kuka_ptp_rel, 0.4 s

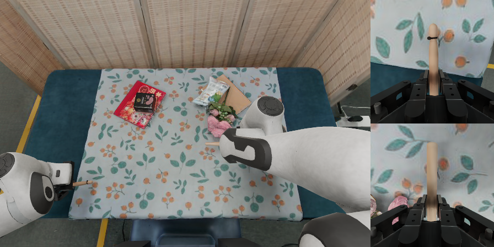R joints 1 12 -1 -145 1 158 45, 462 -250 63, 1 1 -100, -100 1 -1, 15. L joints 2 -1 27 -163 4 163 65, 313 427 65, -1 1 -100, -99 -10 1, 15. Camera 201 -24 878, 40 0 -92, -3 -100 -1

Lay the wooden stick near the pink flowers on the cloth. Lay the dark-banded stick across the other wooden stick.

R: PTP_REL {A1 2.39, A2 -1.79, A3 1.21, A4 -1.63, A5 -0.35, A6 -0.31, A7 4.72}
R: GRIP(0.0)
L: PTP_REL {A1 -2.89, A2 -0.62, A3 -5.16, A4 0.13, A5 -0.46, A6 -0.72, A7 -10.43}
L: GRIP(0.0)
